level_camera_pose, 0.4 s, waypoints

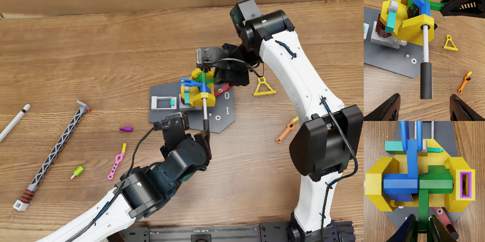R 69 736 370, -44 90 -1, -2 1 100, 15. L 11 713 205, 35 61 71, 86 -50 1, 47. Camera 900, -3 94 33, 100 4 0
R517684342456590499498501600015 L503678301535561571586450501047

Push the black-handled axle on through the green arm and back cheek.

R517684342456590498498501600000 L507680306535562571586450501047
